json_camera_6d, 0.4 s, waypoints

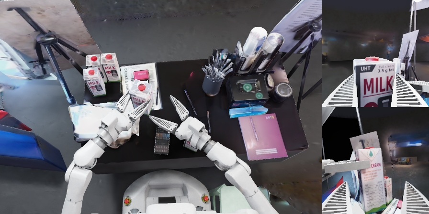R 4 3 1089, -74 -61 28, 67 -65 36, 118. L -81 -49 1063, 61 -74 28, 79 56 -25, 80. Camera 1324, -1 -41 -91
{"right": {"position": [0.004, 0.003, 1.089], "rotation": [0.036, -0.457, -0.889, 0.669, -0.650, 0.361], "gripper": 0.118}, "left": {"position": [-0.081, -0.049, 1.063], "rotation": [-0.029, -0.375, -0.926, 0.788, 0.562, -0.252], "gripper": 0.080}}

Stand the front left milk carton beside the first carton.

{"right": {"position": [-0.012, -0.005, 1.091], "rotation": [0.045, -0.455, -0.889, 0.668, -0.648, 0.365], "gripper": 0.120}, "left": {"position": [-0.044, -0.030, 1.051], "rotation": [-0.026, -0.375, -0.926, 0.784, 0.567, -0.252], "gripper": 0.042}}
